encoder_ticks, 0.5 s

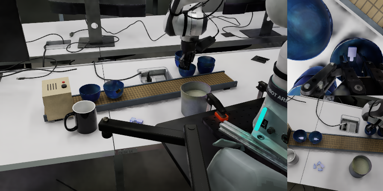R joints 3 72 -15 -76 26 145 -54, 685 -116 30, 1 0 -100, -52 85 0, 25. Camera -384 528 667, 79 -30 -54, -36 -93 0
2085,2868,1876,1188,2347,3697,1435,25

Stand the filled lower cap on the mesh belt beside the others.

2189,2712,1826,977,2340,3768,1470,25
